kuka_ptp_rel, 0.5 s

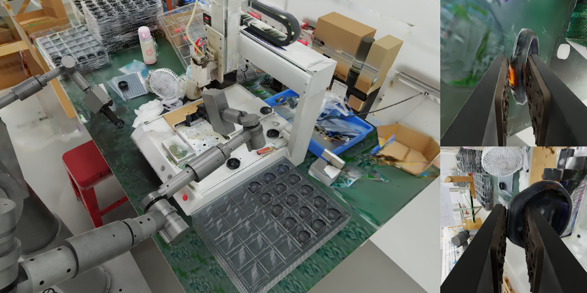R joints 154 -103 -58 -35 53 85 2, 626 18 282, 0 89 -45, 4 -45 -89, 11. L joints 84 108 -116 -94 -49 87 -12, 383 398 66, 27 -66 -70, 27 -65 71, 10. Camera 176 -721 1007, 40 55 -74, 81 -59 0

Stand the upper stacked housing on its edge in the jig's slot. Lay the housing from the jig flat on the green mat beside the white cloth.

R: PTP_REL {A1 0.26, A2 -0.14, A3 0.21, A4 1.10, A5 0.17, A6 -0.63, A7 -0.08}
R: GRIP(6.6)
L: PTP_REL {A1 -0.03, A2 -0.03, A3 -0.06, A4 0.63, A5 -0.05, A6 -0.34, A7 0.47}
L: GRIP(5.2)
